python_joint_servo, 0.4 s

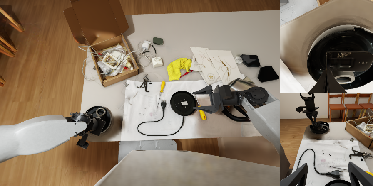R joints 23 -47 4 115 -26 2 68, 330 -170 219, 0 97 -25, 100 0 0, 60. L joints 34 78 -90 -130 -81 -33 47, 239 275 74, 8 -3 -100, 35 94 0, 2. Torso joints -236. Base. Head 0 70. Camera 161 61 781, 34 1 -94, 1 -100 -1
right.servo_j([0.394, -0.814, 0.068, 2.004, -0.462, 0.030, 1.192])
right.gripper.move(0.060)
left.servo_j([0.597, 1.361, -1.575, -2.261, -1.415, -0.578, 0.825])
left.gripper.move(0.002)
torso.move(-0.236)
base.move(0.000, 0.000, 0.000)
head.move(0.000, 1.230)

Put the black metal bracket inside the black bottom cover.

left.servo_j([0.589, 1.332, -1.578, -2.204, -1.425, -0.561, 0.801])
left.gripper.move(0.025)
